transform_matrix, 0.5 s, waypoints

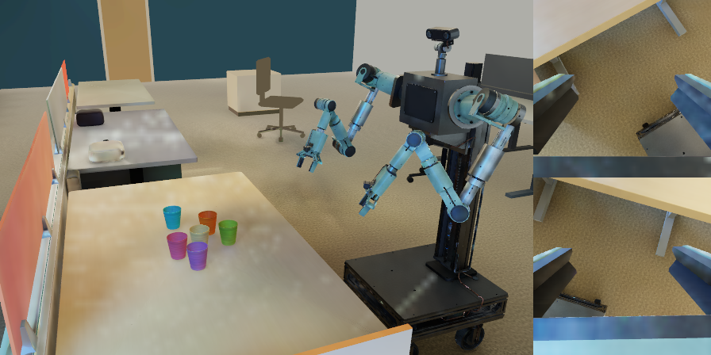R 524 -290 147, 45 14 -88, 30 -95 0, 75. L 521 232 156, 43 -26 -86, -50 -86 1, 75. Base. Head 0 12. Camera 1407 1650 884, -32 -88 -34, -94 34 0
right matrix: 0.840 0.302 0.450 0.524 0.267 -0.953 0.142 -0.290 0.472 0.001 -0.882 0.147; gripper: 0.075
left matrix: 0.748 -0.505 0.431 0.521 -0.434 -0.863 -0.257 0.232 0.502 0.005 -0.865 0.156; gripper: 0.075
base: 0.000 0.000 0.000
head: 0.000 0.202

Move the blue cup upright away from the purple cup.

right matrix: 0.840 0.303 0.449 0.524 0.268 -0.953 0.142 -0.290 0.471 0.001 -0.882 0.147
left matrix: 0.747 -0.505 0.432 0.521 -0.434 -0.863 -0.258 0.232 0.503 0.005 -0.864 0.156
base: 0.015 -0.002 0.000
